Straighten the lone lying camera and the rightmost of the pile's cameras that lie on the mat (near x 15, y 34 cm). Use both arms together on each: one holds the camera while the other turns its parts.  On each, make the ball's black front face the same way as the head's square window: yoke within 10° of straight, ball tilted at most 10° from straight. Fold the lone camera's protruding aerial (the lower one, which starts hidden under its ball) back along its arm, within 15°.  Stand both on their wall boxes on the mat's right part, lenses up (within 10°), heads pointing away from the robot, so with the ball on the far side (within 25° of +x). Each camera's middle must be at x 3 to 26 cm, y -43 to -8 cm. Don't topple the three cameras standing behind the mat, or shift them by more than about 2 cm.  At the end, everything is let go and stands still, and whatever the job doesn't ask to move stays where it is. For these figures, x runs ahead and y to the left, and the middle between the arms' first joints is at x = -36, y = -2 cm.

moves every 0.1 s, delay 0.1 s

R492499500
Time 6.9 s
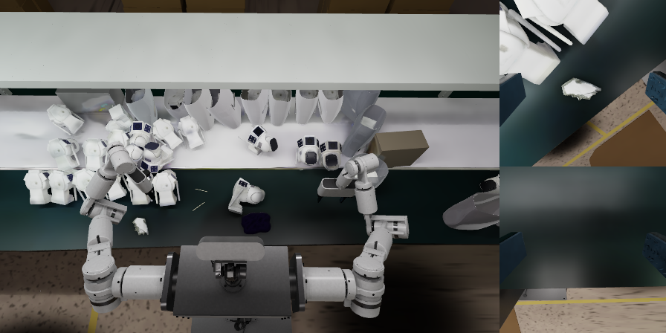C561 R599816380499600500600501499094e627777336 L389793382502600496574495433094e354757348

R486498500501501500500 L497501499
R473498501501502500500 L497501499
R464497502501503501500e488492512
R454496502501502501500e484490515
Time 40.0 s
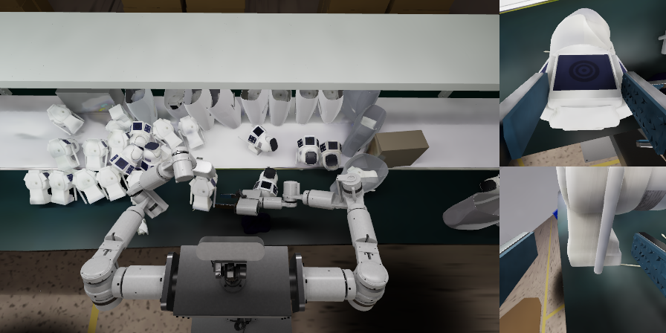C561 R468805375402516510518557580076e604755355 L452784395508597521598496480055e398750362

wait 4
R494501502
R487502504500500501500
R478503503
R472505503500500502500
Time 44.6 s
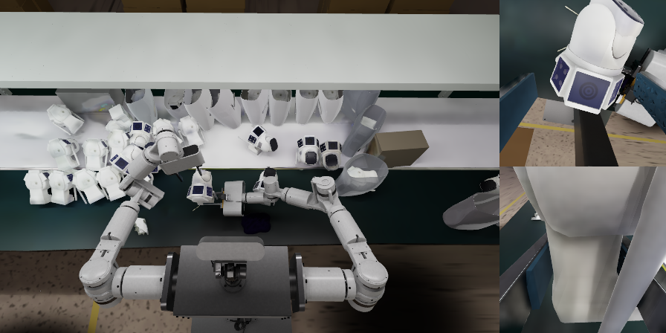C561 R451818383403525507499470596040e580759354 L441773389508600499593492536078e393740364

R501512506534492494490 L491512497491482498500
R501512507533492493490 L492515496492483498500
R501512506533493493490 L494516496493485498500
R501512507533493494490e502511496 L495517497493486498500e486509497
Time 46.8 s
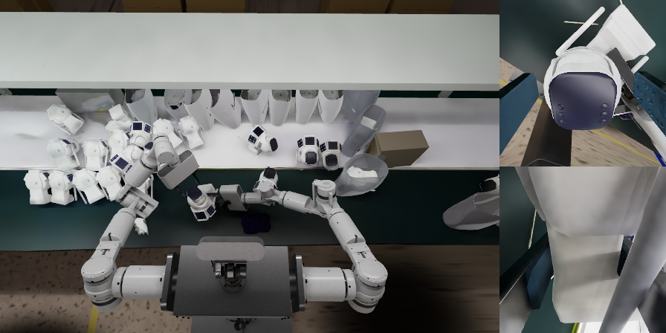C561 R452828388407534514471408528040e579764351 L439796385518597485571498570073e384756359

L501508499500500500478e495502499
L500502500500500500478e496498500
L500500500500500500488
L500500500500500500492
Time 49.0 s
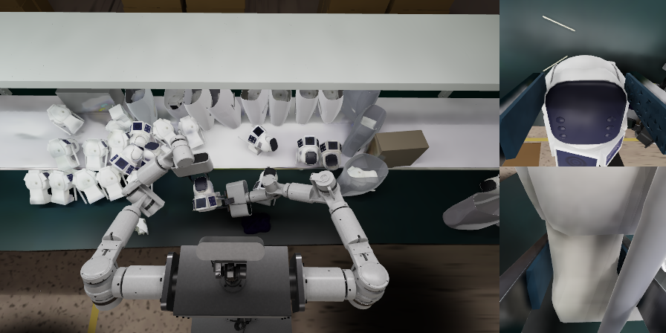C561 R459823378409541499483465592040e581746358 L449794397515599505598484513060e392751361

R504489497483504499490 L503498507505504490490
R502492499488503499490 L501499505503502492490e492515494
R501496500494502500490 L501500502502501496490e498511496
Re504503500
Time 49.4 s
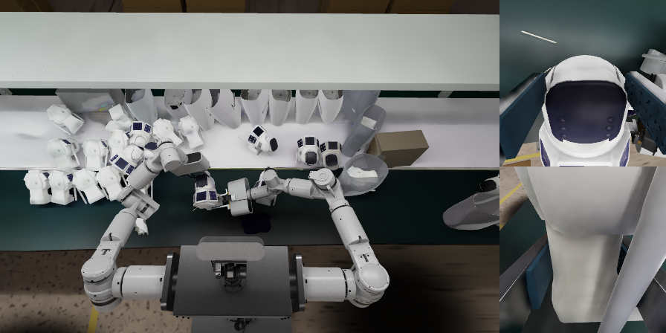C561 R460819377409542495486482597040e581742359 L450794400526596509596473509060e386756360

hold
hold
hold
hold
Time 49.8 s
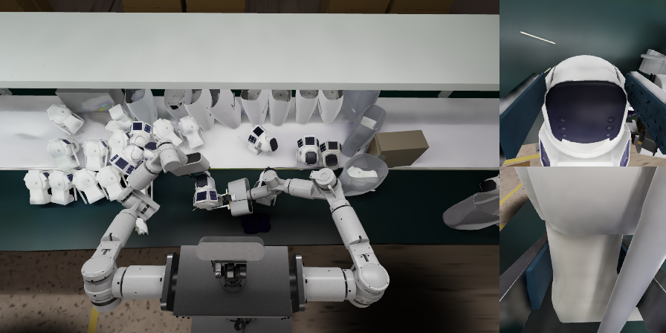C561 R460819377409542495486483598040e581742359 L450794400527596510596473509060e386757359

L500499500500501500517
L500499500500501500517
L497493499500500500510
L495486499
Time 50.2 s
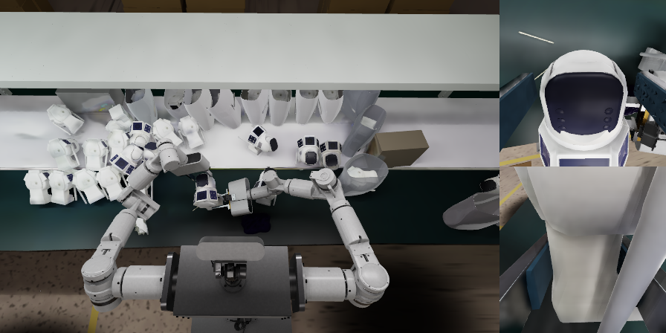C561 R460820377409542495487484598040e582742359 L451792399527596509596472507076e386755360

R506496495 L490477496
R513491491 L485471493
R522486487499500501490 L480472490
R529482484 L477474488e492493500
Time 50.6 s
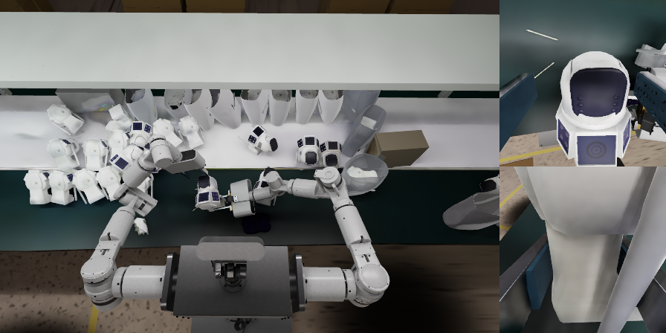C561 R464817374409542495487484598040e587739360 L446783397527596509596472507076e384752361

R540479482499499501490 L481483490e493497499
R548477481499499502490 L486490492
R553480483499500503490 L492495496
R555482485499501503490 L497498499
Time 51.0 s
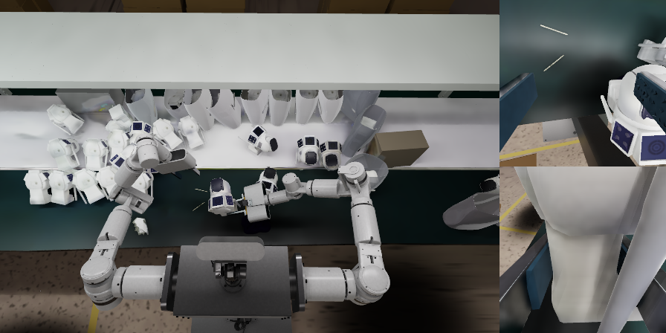C561 R484808365408539493486485598040e610733358 L439777393527596509596472507076e381750360

R557485487498501503490
R558488489498501503490
R560493493497502504490
R561496496497503504490
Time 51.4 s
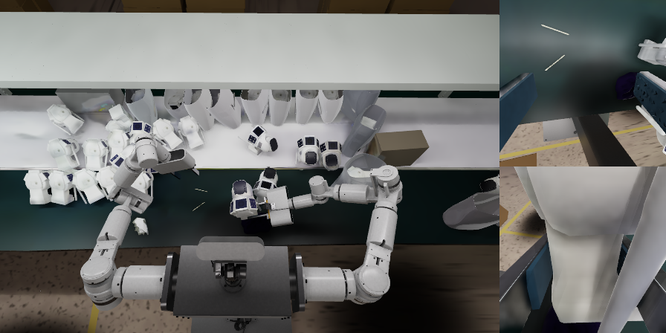C561 R509802360406534493488487598040e633731349 L439777393527596509596472507076e380750360

R561503501497504504490
R560507505497505505490
R558514511496508505490e536521464
R555519514496510506490e529524466 Le495497500
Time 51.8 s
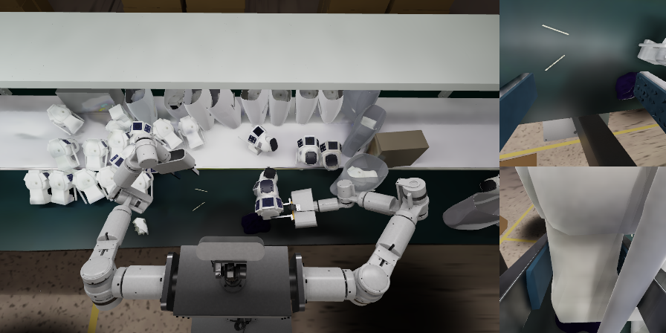C561 R531804361404528498495490599040e649734337 L439776393527596509596472507076e380750360

R551527518496512506490 Le495497500
R546531522495513506490
R536536523496513506490
R528539524497514505490
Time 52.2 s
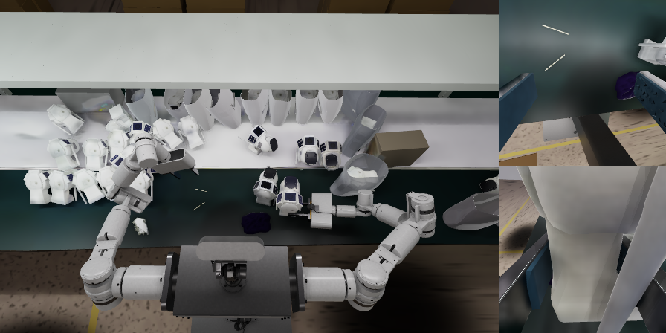C561 R554818372403519517516497599040e656748326 L438776393527596509596472507076e379749360

R519536519497511504490
R511530513498507503490
R505523507499503502490
R502519505
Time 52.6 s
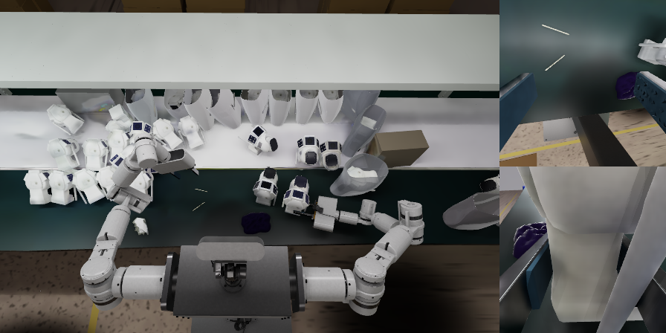C561 R560832377405516527528501596040e652760324 L438776393527596509596472507076e379749360

R500515502
R500511501
R500508500
R499507500
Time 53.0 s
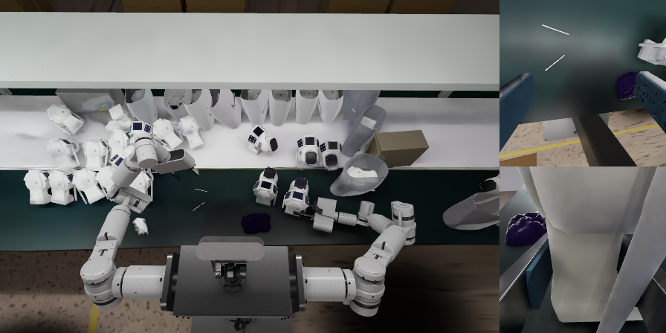C561 R560837378405516527528501596040e649765325 L438776393527596509596472507076e379749360

R499507500
R500507500
R500504499
hold
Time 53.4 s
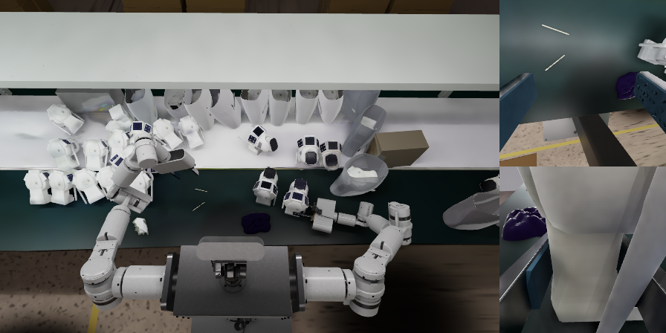C561 R560839379405515527527501596040e647767326 L438776393527596509596472507076e379749360

hold
hold
R500500500500500499540
R500500500500500500540
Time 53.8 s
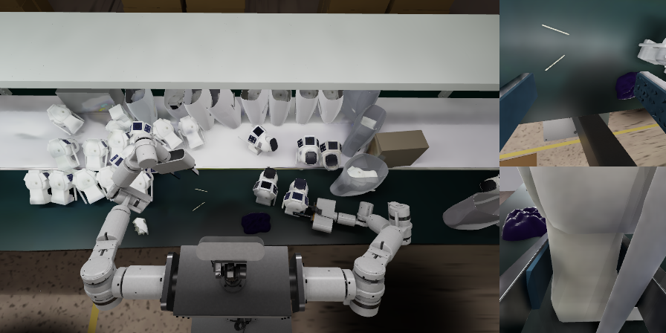C561 R560839378405515527527501596044e647767326 L438776393527596509596472507076e379749360

R500501500500500500540
R500501500500500500532
R500501500500500500519
R500502500500500500506
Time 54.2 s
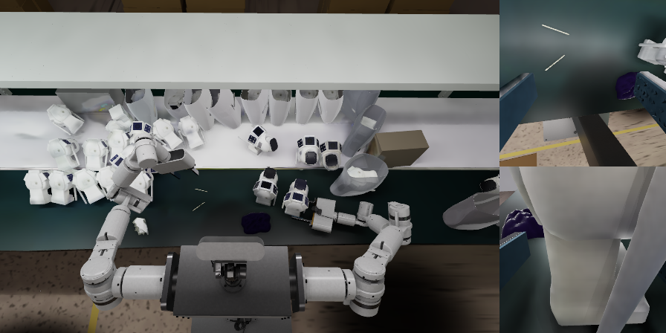C561 R560839379405515527527500596091e647767326 L438776393527596509596472507076e379749360

R500503500
R500503500
R505501498
R510501497
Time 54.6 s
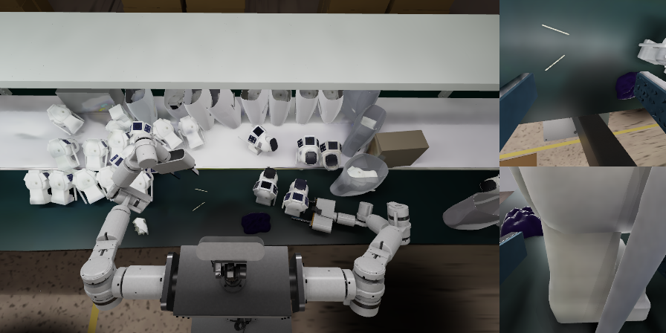C561 R560839378405515527527501596093e647768325 L438776393527596509596472507076e379749360

R519501495
R527500493500501500500
R534500491500505500500
R538501490500507500500
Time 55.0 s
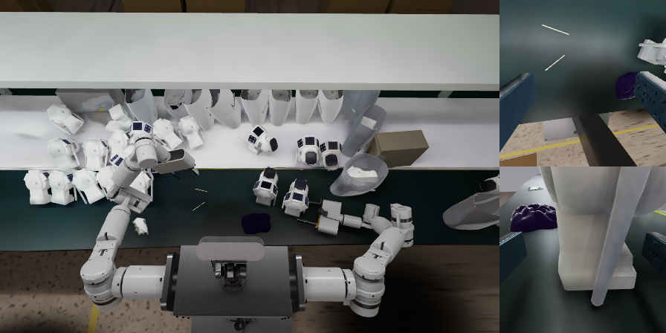C561 R571840376406515530530500595093e650767322 L438776393527596509596472507076e379749360

R530501492500505499500
R520501495500503499500
R511501498
R503500499
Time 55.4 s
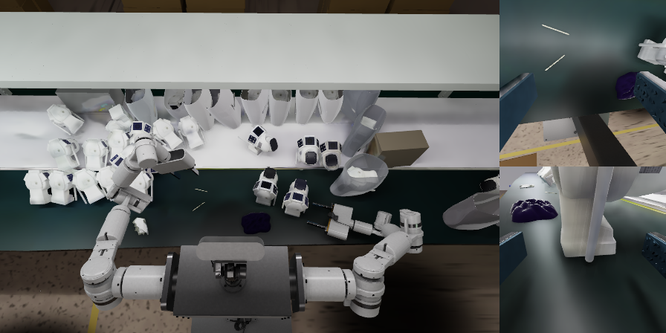C561 R580840373407516534535500594093e654765317 L438776393527596509596472507076e379749360

hold
hold
hold
hold
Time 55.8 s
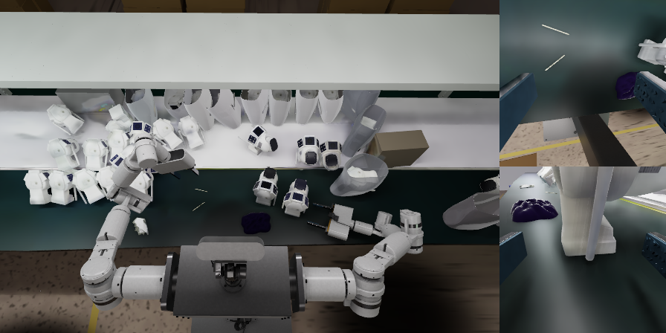C561 R580840373407516534535500594093e654765317 L438776393527596509596472507076e379749360

hold
hold
hold
hold
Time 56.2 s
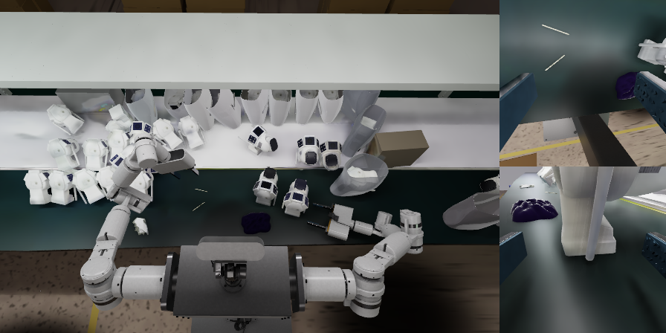C561 R580840373407516534535500594093e654765317 L438776393527596509596472507076e379749360

hold
hold
hold
hold
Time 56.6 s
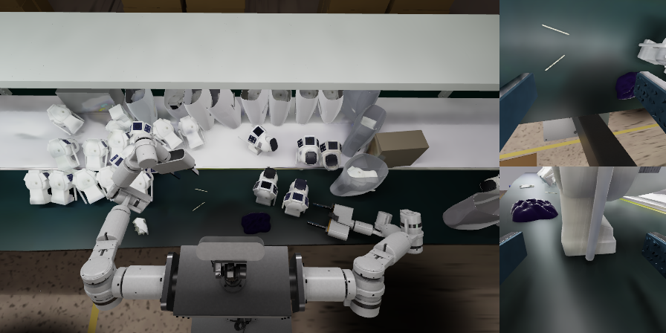C561 R580840373407516534535500594093e654765317 L438776393527596509596472507076e379749360

done
